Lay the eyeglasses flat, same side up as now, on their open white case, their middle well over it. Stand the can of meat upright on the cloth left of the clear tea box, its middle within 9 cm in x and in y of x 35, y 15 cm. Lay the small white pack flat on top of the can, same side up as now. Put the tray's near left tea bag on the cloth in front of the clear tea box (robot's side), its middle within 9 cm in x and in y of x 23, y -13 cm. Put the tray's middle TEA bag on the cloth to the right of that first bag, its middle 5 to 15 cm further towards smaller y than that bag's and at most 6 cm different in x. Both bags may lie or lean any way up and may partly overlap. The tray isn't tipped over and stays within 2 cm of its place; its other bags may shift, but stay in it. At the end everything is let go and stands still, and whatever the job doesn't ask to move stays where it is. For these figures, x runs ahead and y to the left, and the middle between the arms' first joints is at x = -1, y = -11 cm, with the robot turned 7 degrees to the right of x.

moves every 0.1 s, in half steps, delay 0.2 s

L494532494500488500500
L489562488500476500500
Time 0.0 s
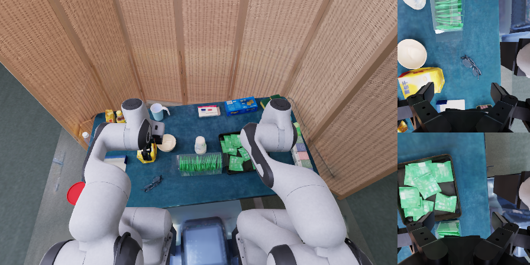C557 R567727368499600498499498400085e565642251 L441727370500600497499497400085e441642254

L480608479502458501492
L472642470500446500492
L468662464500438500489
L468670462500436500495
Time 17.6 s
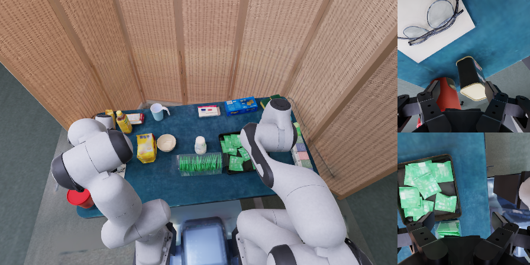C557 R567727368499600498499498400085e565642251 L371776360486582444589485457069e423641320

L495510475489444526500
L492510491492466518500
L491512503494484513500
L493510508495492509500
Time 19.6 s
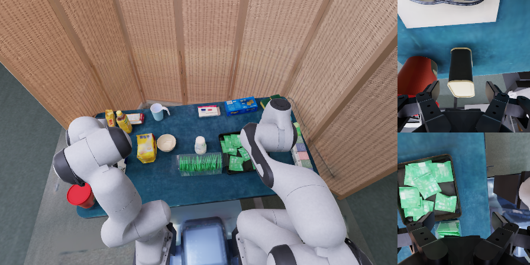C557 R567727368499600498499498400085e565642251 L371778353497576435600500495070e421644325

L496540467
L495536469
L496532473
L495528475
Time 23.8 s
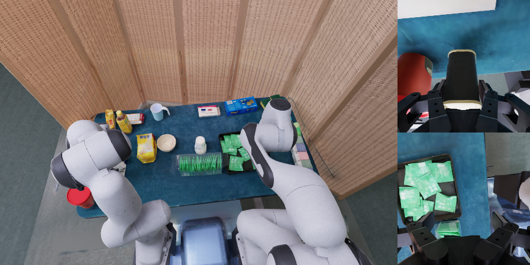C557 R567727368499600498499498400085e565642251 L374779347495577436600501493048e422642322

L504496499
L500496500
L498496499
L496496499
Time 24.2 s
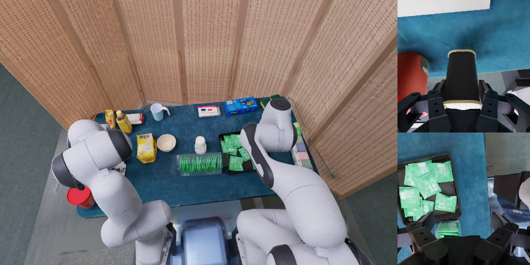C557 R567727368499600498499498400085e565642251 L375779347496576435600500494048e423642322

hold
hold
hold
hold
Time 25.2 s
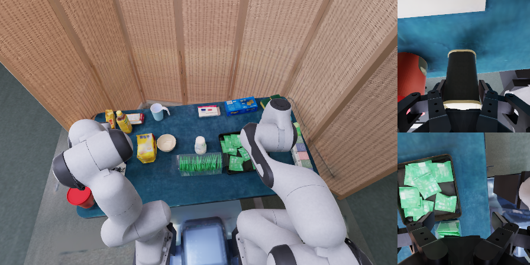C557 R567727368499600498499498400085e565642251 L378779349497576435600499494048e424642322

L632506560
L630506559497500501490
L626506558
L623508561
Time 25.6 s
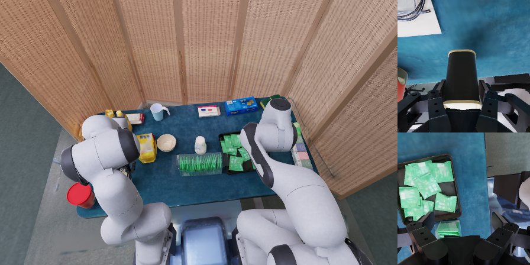C557 R567727368499600498499498400085e565642251 L398780357496576436600499493048e429642324

L621510567
L613514566
L605520564
L571536548495496503490
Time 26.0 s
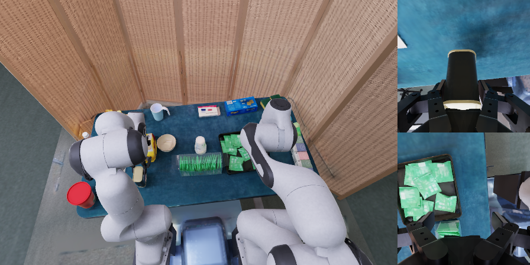C557 R567727368499600498499498400085e565642251 L417779365496577436600498492048e434643326

L539550534495496503490
L512560521496496501490
L499564515496494501490
L498554514
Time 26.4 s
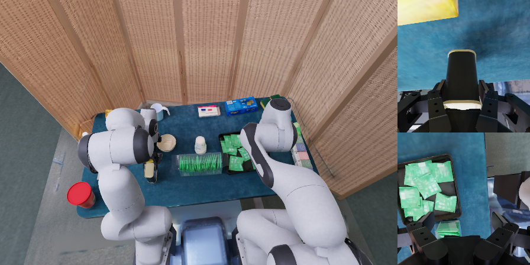C557 R567727368499600498499498400085e565642251 L429781371495576435600499491048e437645331

L497540516
L496528518
L496520518
L496518518
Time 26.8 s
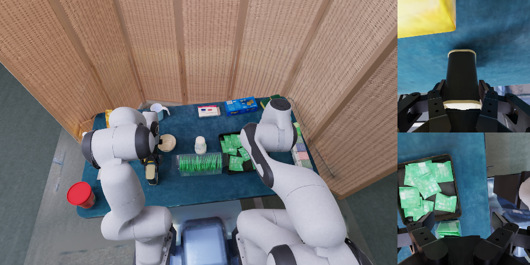C557 R567727368499600498499498400085e565642251 L429786370495574433600499492048e436648335

L498516514
L498514508
L499510504
L502506501
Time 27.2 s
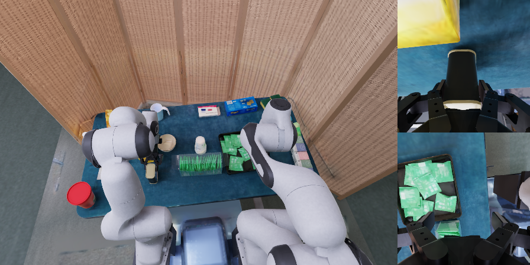C557 R567727368499600498499498400085e565642251 L429788372496575434600500494048e436649336

hold
L504496499
L504496499
L503496499
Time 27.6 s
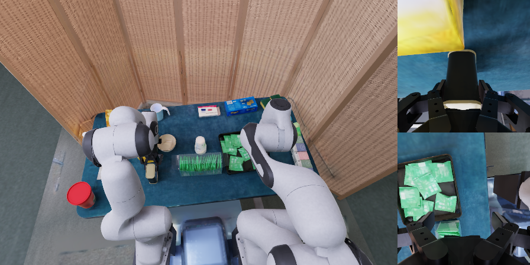C557 R567727368499600498499498400085e565642251 L429789373497575434600500494048e435650338

hold
L499496497
L499496497
L499496497
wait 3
L501496498500500500534
L501496498500500500534
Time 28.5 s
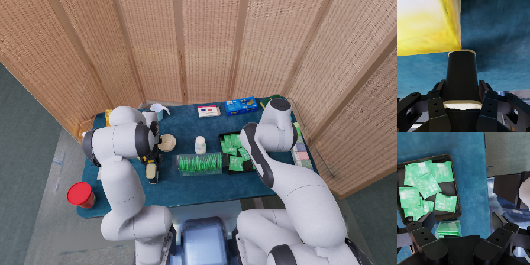C557 R567727368499600498499498400085e565642251 L429789373497575434600499494048e435650338

L501496498500500500534
L499496497500500500527
L499500496500500500517
L500504494500500500508
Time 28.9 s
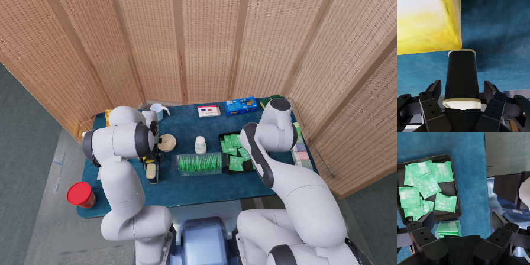C557 R567727368499600498499498400085e565642251 L429788373497576435600500494070e435649337

L500506494
L500506494
L501506498
L499504502
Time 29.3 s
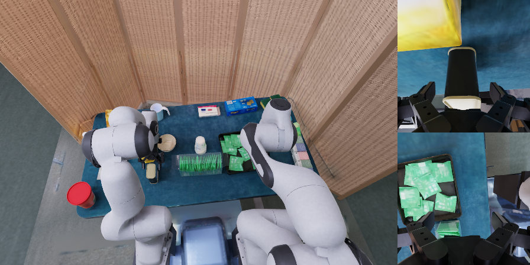C557 R567727368499600498499498400085e565642251 L429788372497575434600500494082e435649337

L499504504
L501504504
L501504504
L499504504
hold
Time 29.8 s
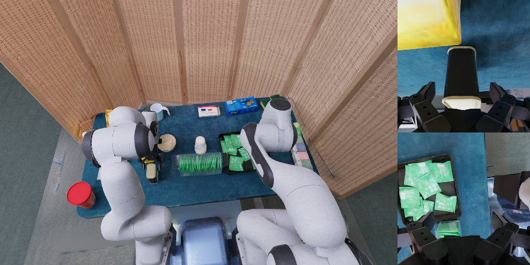C557 R567727368499600498499498400085e565642251 L429788372497575434600499494082e435649337

hold
hold
hold
L500476500
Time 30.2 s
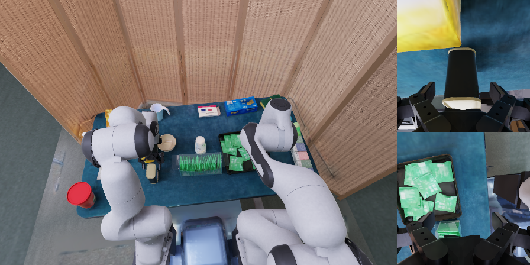C557 R567727368499600498499498400085e565642251 L429788372497576435600500494082e435649336

L500452500
L500420506
L500392513
L481384525505516491500
L463386536511532485500
L432422541518546478500
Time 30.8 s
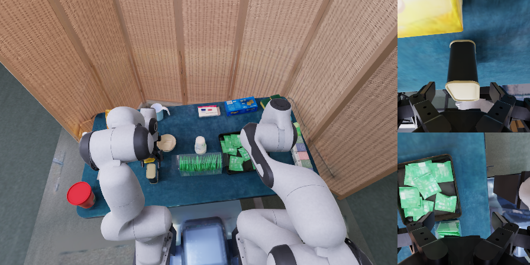C557 R567727368499600498499498400085e565642251 L429781374496576435600500494082e436646332

L403456538520554477500
L387490537521558475500
L383516537523560474500
L386528539523562474500
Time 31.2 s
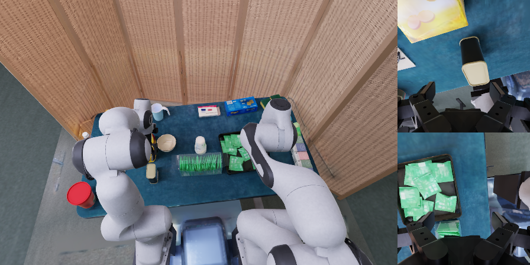C557 R567727368499600498499498400085e565642251 L421770381493583445596491475082e435641324

L391530542523564476500
L395528550523564476500
L399530558523564476500
L403532565523564476500
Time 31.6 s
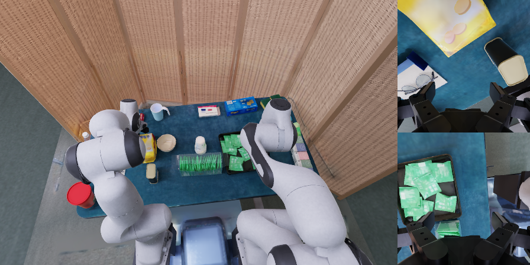C557 R567727368499600498499498400085e565642251 L404773387492591459584484448082e432641323

L403536571523564476500
L407536579523564476500
L412536589523562474500
L416538595523562474500
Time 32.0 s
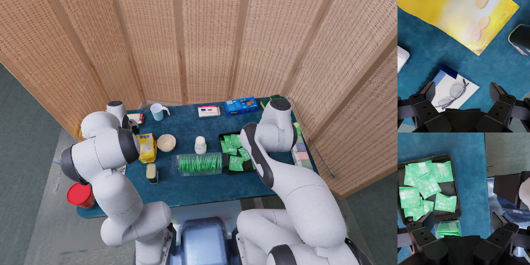C557 R567727368499600498499498400085e565642251 L390777395493596475562484423082e427643324

L421540600524562472500
L425542606524562472500
L428542611524562472500
L436540605521556475500
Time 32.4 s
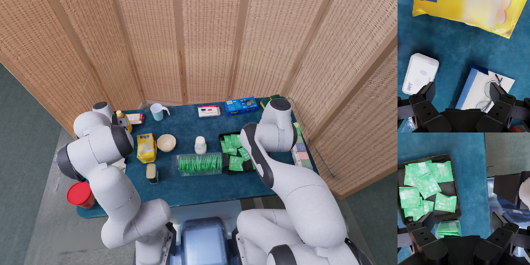C557 R567727368499600498499498400085e565642251 L378781406500599489535490407082e420647329

L445536598520550477500
L466528573514536483500
L483520551506522487500
L498512533502514492500
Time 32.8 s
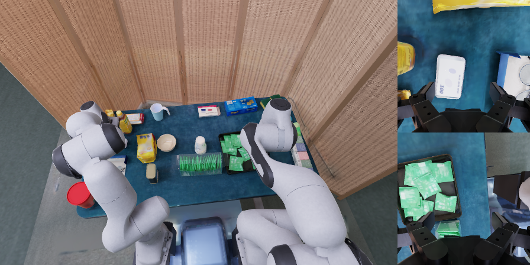C557 R567727368499600498499498400085e565642251 L368785418509600499511498401082e411654335

L505506523500510494500
L507502517499508496500
L505500512497506495500
L501502509497504495500
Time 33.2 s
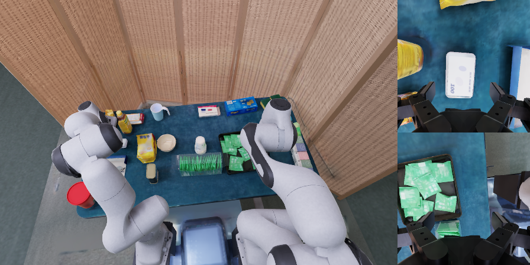C557 R567727368499600498499498400085e565642251 L367787422511599501505500400082e408657337

L500504506
L499504504
L499504502
hold
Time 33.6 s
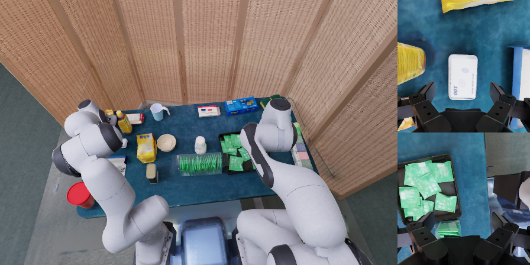C557 R567727368499600498499498400085e565642251 L367787423513599500503499400082e407658337

hold
hold
L501496498
L501496498
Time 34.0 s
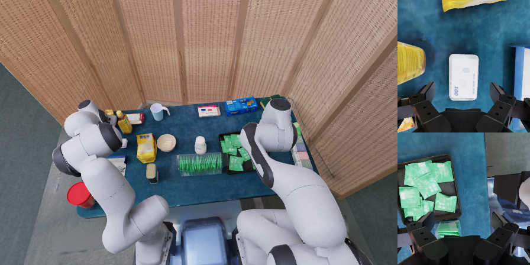C557 R567727368499600498499498400085e565642251 L367788423514599500503499400082e407659338

L501496496
L501498496
L501498496
L495518496499502502500
L490536497
L490538497
L490548499
L488550505
L487548508
L487544508
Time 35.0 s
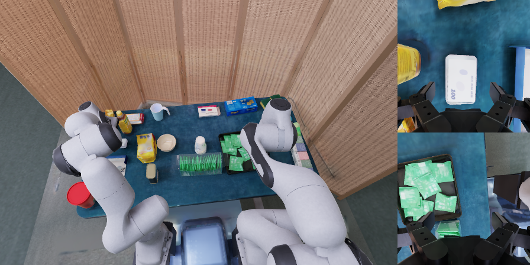C557 R567727368499600498499498400085e565642251 L367791422515599498503498400082e406660339

L486538510503502503500
L486534510503502505500
L486530510504502506500
L486530510504502506500
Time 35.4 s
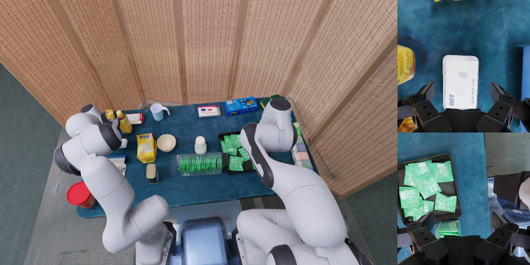C557 R567727368499600498499498400085e565642251 L367796422515599498503498400082e404663341

L487528508503502505500
L487524506
L487518508
L487514508503502505500
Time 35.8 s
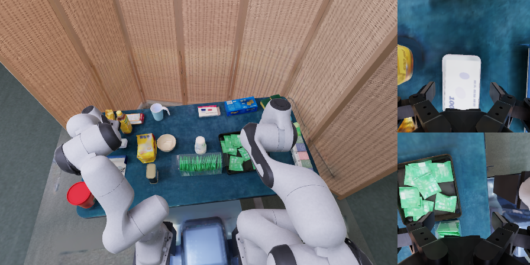C557 R567727368499600498499498400085e565642251 L367799422515599499503498400082e404664342

L487512508503502505500
L487512506503502505500
L487512506503502505500
L490510505
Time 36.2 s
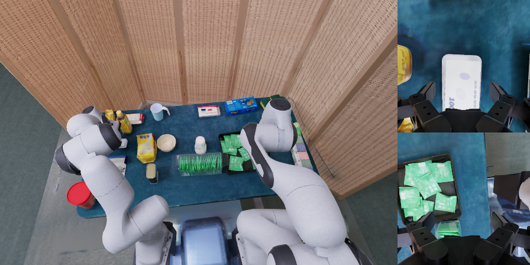C557 R567727368499600498499498400085e565642251 L367799422515599499503498400082e403665342

L492508504
L495504503
hold
hold
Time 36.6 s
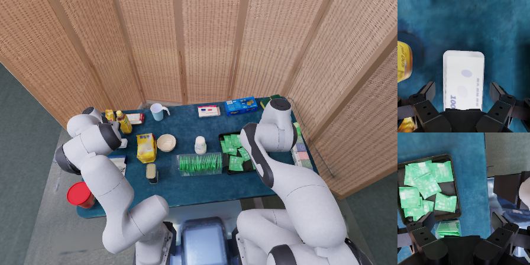C557 R567727368499600498499498400085e565642251 L366801423514599500503499400082e403666342

hold
hold
hold
hold
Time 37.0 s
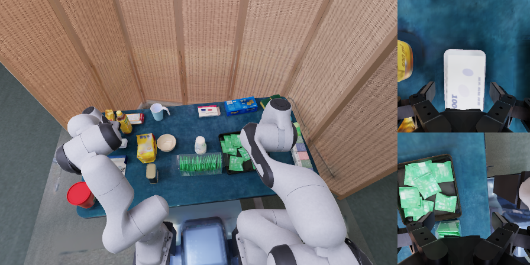C557 R567727368499600498499498400085e565642251 L366801423513599500502499400082e403666343

hold
hold
L501498498500500500460
L503498499500500500460
L503498499500500500460
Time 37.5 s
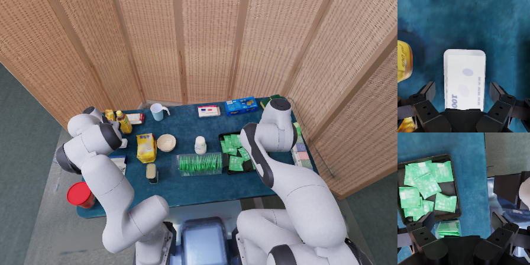C557 R567727368499600498499498400085e565642251 L365801423513599500501499400081e403666343

L503498499500500500460
L503498499500500500460
L503498499500500500460
L503498499500500500460
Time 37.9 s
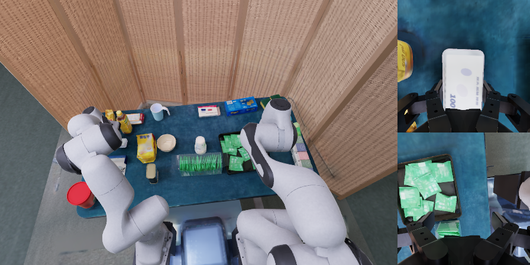C557 R567727368499600498499498400085e565642251 L365801423513599500501499400053e403666343

L503498499500500500460
L503476499
L503452499
L503432497
L504418495
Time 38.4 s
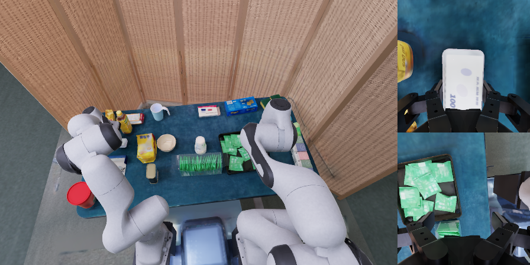C557 R567727368499600498499498400085e565642251 L365800424513599500501500400053e403665343

L507432492
L508454488
L511478485
L511494485
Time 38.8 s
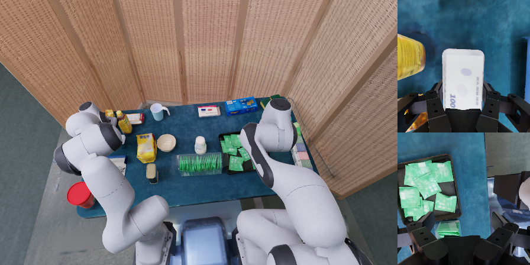C557 R567727368499600498499498400085e565642251 L364791425512599501501501400053e405662340

L511500485
L509498490
L506494496
L503490499
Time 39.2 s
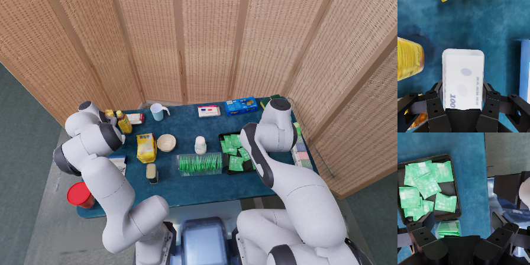C557 R567727368499600498499498400085e565642251 L365791424512599500501499400053e406661339

L502492501
L500494500
hold
hold
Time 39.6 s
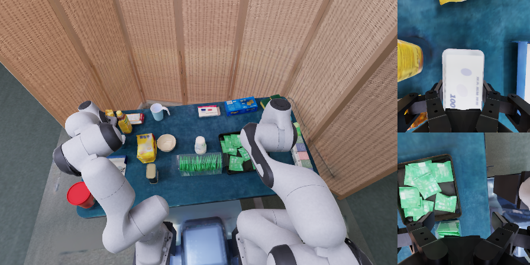C557 R567727368499600498499498400085e565642251 L366790423512599499501499400053e406660339

hold
hold
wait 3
L501502503
L501502503
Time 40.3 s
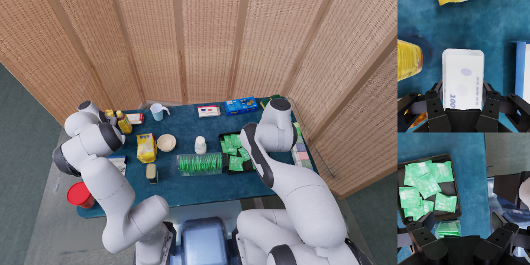C557 R567727368499600498499498400085e565642251 L366789423513599499501499400053e406660339

L501502503
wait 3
L503472499500516500490
L508440494500530500490
L533412471500550500490
L555392447499564502490
L584408416499574504490
